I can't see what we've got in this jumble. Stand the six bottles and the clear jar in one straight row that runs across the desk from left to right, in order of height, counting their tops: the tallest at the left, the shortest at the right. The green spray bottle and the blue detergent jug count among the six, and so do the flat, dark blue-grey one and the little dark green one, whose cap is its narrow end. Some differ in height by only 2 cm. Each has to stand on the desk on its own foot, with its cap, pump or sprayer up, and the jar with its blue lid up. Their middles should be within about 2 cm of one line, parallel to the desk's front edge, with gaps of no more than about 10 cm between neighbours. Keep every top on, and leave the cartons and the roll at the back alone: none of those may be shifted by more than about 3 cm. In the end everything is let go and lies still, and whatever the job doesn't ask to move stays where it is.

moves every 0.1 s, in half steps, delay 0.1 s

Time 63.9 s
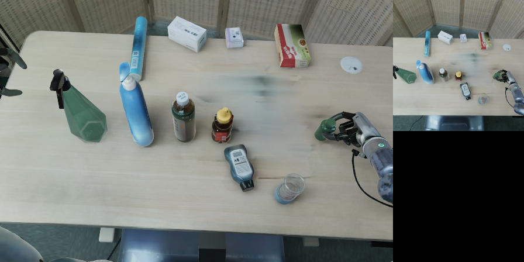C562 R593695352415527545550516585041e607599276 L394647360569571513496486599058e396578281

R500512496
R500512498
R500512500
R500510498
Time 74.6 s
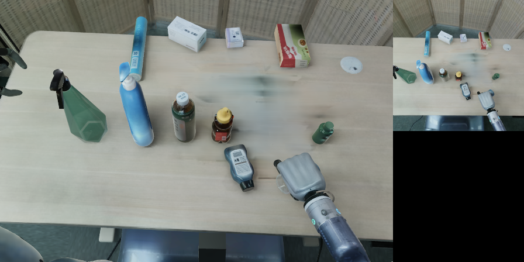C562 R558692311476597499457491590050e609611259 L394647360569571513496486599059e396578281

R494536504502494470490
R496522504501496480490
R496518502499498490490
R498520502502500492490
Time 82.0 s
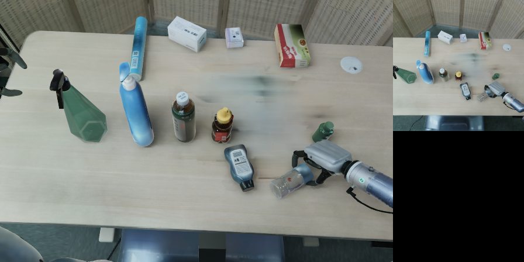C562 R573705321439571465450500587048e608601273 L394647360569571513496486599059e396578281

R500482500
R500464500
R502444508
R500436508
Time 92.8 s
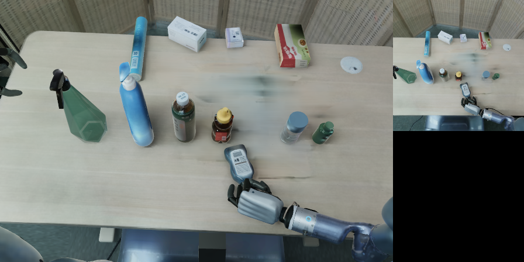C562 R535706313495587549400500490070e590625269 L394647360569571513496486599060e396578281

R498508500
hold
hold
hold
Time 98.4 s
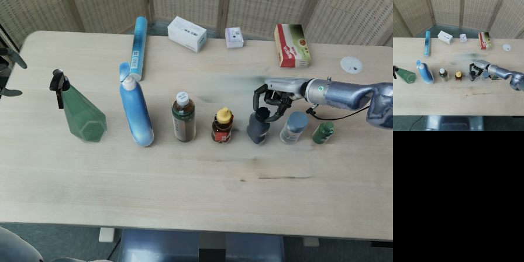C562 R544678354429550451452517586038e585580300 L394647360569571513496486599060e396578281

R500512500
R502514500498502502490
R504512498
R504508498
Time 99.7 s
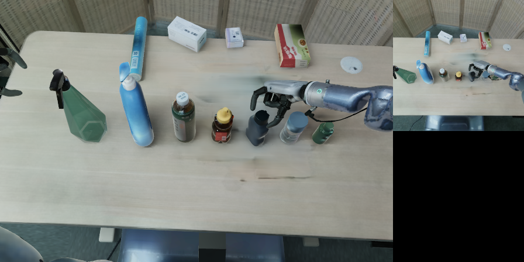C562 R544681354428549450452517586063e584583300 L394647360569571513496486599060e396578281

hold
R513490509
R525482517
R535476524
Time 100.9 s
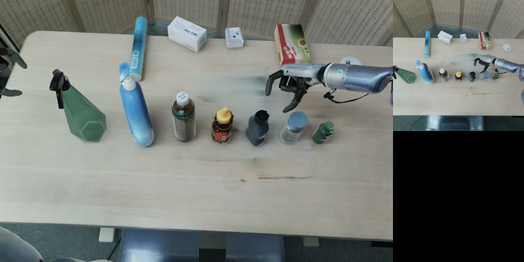C562 R554673362429550451452517586063e585584300 L394647360569571513496486599060e396578281

R510498501
R510498503
R510498503
R506502500
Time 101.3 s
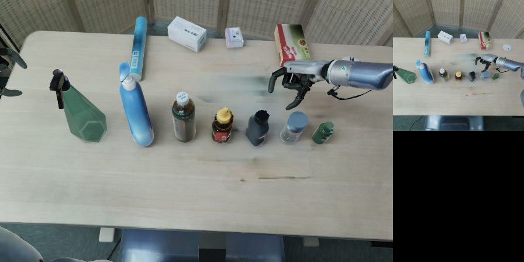C562 R556672363429550451452517586063e585585299 L394647360569571513496486599060e396578281

R502504498
R500504496
hold
hold
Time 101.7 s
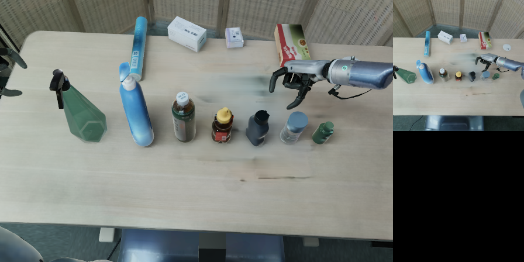C562 R556672363429550451452517586063e585586299 L394647360569571513496486599060e396578281

hold
hold
hold
hold
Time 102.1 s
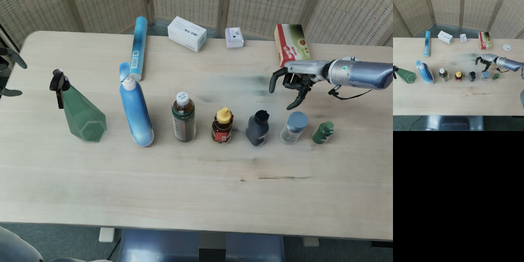C562 R556672363429550450452517586063e585586299 L394647360569571513496486599060e396578281

hold
hold
hold
hold
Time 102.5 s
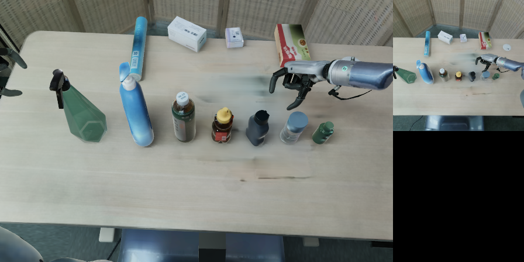C562 R556672363429550450452517586063e585586299 L394647360569571513496486599060e396578281

hold
hold
hold
hold
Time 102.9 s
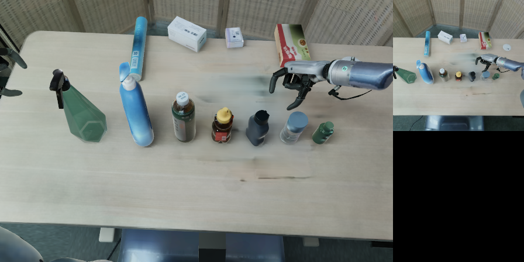C562 R556672363429550450452517586063e585586299 L394647360569571513496486599060e396578281

done
